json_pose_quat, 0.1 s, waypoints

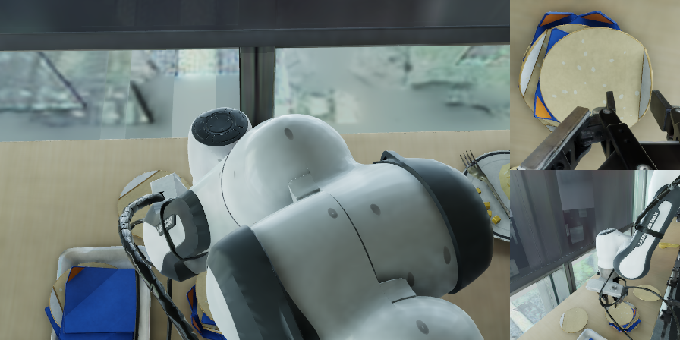R 559 220 58, -2 -2 -100, 98 21 -2, 40. Camera -10 190 1211, 53 0 -85, -1 -100 0
{"arm": {"position": [0.559, 0.220, 0.058], "rotation": [0.002, -0.628, -0.778, 0.011], "gripper": 0.040}}

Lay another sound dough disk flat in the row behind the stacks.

{"arm": {"position": [0.571, 0.224, 0.044], "rotation": [0.000, -0.618, -0.786, -0.001]}}
